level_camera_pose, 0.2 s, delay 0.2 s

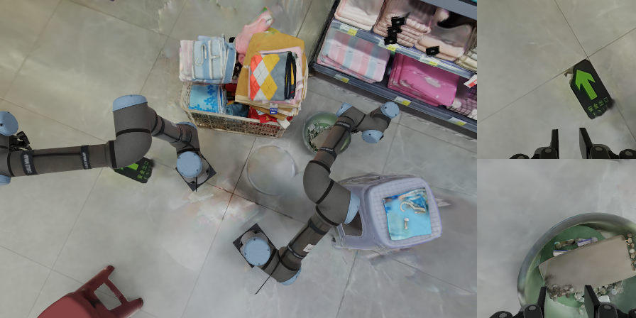R 625 1478 415, -13 99 -5, -94 -14 -32, 39. L -836 1076 231, 0 100 1, 78 0 62, 23. Camera 1709, 0 98 18, 100 0 0
R656870354487599495406486468039 L291769308500600501578500562023

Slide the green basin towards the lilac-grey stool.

done
